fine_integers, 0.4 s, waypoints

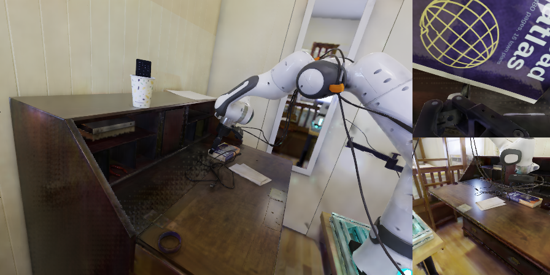R 662 -387 12, 29 6 -95, -21 98 0, 89. Camera 366 587 421, 31 -90 -32, -91 -38 17
66185,-38680,1164,-3033,28236,405,8870

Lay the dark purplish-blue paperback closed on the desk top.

62725,-42947,735,-1889,28242,341,8853
